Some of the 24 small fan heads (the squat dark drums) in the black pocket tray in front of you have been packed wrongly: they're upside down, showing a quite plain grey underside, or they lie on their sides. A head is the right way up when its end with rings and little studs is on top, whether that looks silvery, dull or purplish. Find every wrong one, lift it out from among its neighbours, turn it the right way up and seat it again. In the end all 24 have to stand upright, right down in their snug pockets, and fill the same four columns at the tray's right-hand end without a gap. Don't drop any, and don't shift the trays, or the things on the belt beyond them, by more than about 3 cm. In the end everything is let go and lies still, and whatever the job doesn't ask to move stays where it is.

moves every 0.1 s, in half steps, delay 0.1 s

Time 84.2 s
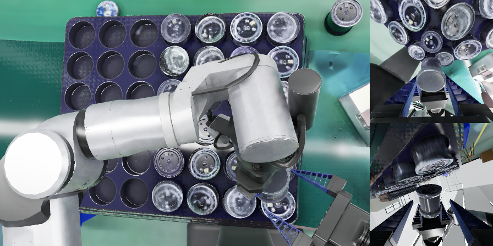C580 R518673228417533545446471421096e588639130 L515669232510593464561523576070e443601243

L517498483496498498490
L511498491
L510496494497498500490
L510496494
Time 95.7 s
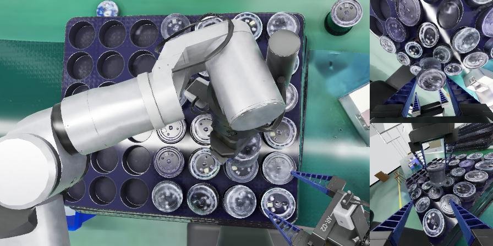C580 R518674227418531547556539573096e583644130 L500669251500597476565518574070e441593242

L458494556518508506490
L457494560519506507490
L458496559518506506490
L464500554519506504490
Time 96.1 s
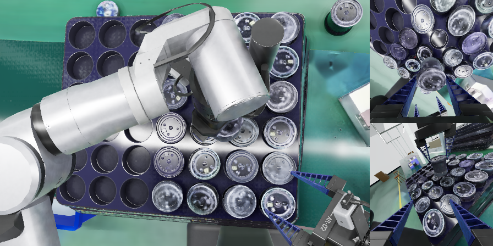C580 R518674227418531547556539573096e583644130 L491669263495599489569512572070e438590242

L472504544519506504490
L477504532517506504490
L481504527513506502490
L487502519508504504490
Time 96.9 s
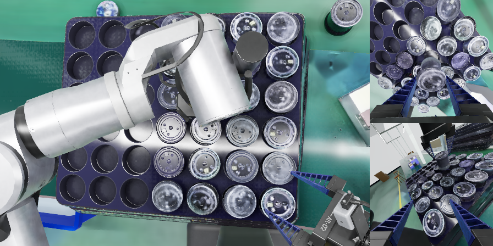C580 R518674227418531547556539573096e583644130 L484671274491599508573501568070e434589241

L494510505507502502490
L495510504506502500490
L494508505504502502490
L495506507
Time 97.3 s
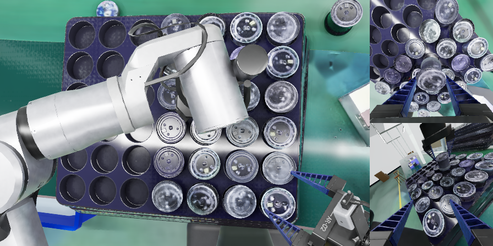C580 R518674227418531547556539573096e583644130 L483673275489599513574499567070e433589241

hold
hold
hold
hold
L498520501500502497507
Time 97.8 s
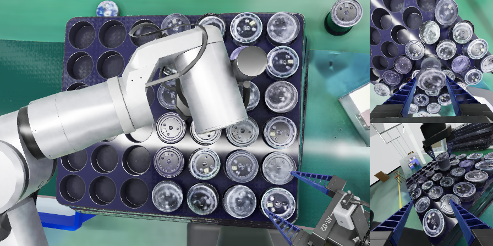C580 R518674227418531547556539573096e583644130 L483674276489598513574499567070e433590241

L498538501499502496500
L496548498
L497548500
L500540497
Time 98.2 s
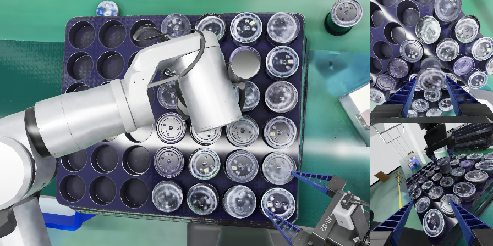C580 R518674227418531547556539573096e583644130 L483680276491599513575498566071e432593241

L500530497
L503520497
L503516495
L503514497497498497500
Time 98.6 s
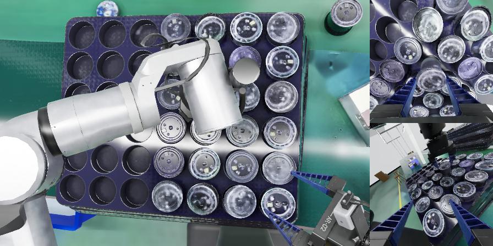C580 R518674227418531547556539573096e583644130 L483687276491599513575498566071e433597242

L499516498496498495500
L497520503492500494500
L494518505489500491500
L495514507492498491500e487524498
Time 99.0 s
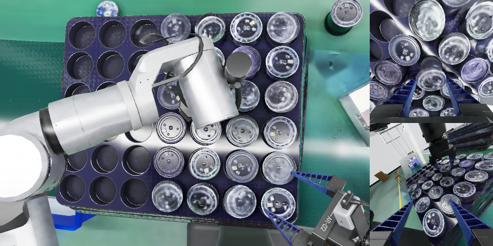C580 R518674227418531547556539573096e583644130 L483691276495599509575498566071e432599242

L495510507495498494500
L497510503493498495500
L497510503495498497500
L498510501496498495500
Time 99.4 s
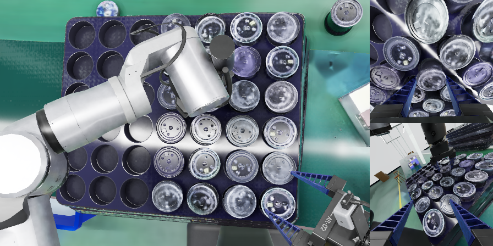C580 R518674227418531547556539573096e583644130 L482694277499600504575498566071e431603241

L498510501496500495500
L498506504
hold
hold
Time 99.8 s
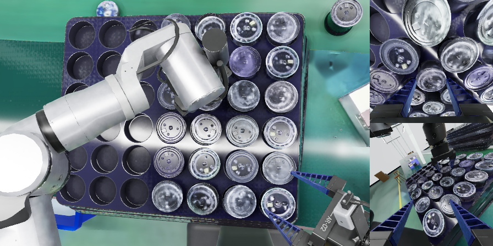C580 R518674227418531547556539573096e583644130 L481695277501600502575498566071e430604241

hold
hold
L502500499499500498522
L502500499499500498522
L500498500500498500513
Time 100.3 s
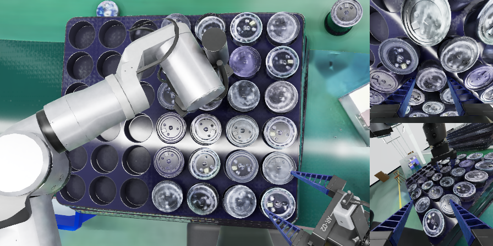C580 R518674227418531547556539573096e583644130 L482696277501600502575498566084e430604241

hold
hold
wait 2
L500490500
L500482500
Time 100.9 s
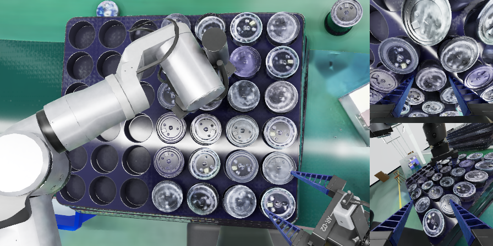C580 R518674227418531547556539573096e583644130 L482696277501600502574498567092e430604241

L500460500
L500444500
L501422502
L500410500
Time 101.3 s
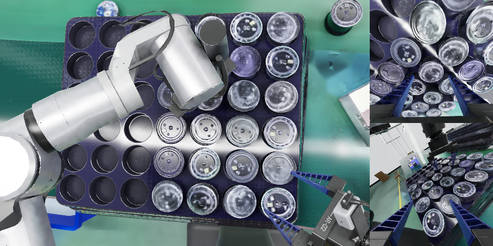C580 R518674227418531547556539573096e583644130 L482686277501600502574498567092e429599241

L500408503
L500414503
L501450502e499488498
L501484502e500506500
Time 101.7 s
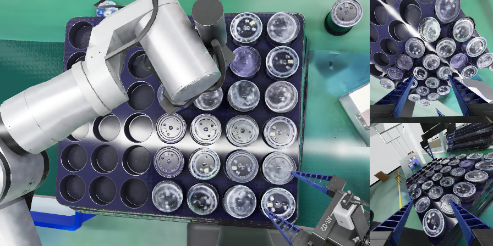C580 R518674227418531547556539573096e583644130 L482669277501600502574498567092e428591240

L500504497
hold
hold
hold
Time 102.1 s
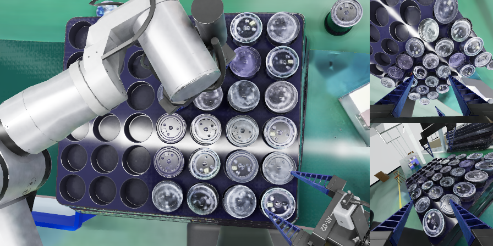C580 R518674227418531547556539573096e583644130 L482668277501600502575497567092e428592240

hold
hold
hold
hold
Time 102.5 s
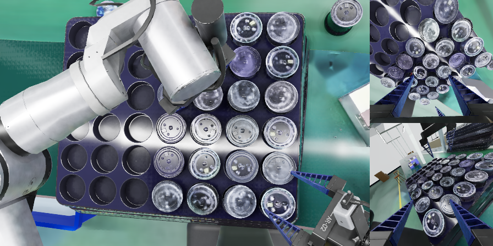C580 R518674227418531547556539573096e583644130 L482668277501600502574498567092e428592240

hold
hold
hold
hold
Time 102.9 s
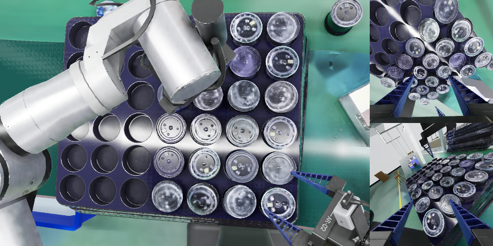C580 R518674227418531547556539573096e583644130 L482668277501600502574498567092e428592240

hold
hold
hold
hold
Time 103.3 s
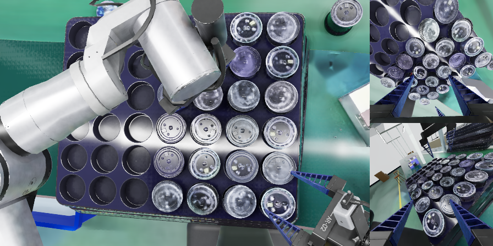C580 R518674227418531547556539573096e583644130 L482668277501600502574498567092e428592240

done
